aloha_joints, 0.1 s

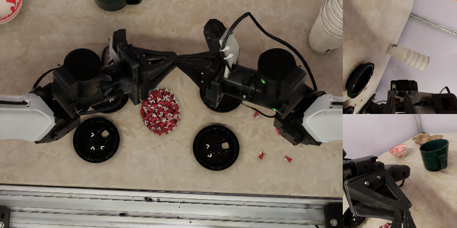R joints 46 106 37 57 -19 17, 284 -29 114, 41 89 -21, 81 -45 -36, 5. L joints -49 112 43 57 15 -108, 292 -5 106, 42 -88 -20, 42 -1 91, 13. Camera 1 6 860, 24 -2 -97, -1 -100 1
[-0.856, 1.962, 0.759, 0.992, 0.265, -1.890, 0.14, 0.795, 1.854, 0.641, 1.001, -0.338, 0.302, 0.05]

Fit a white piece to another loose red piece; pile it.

[-0.856, 1.962, 0.759, 0.992, 0.265, -1.890, 0.11, 0.795, 1.854, 0.641, 1.001, -0.336, 0.302, 0.04]
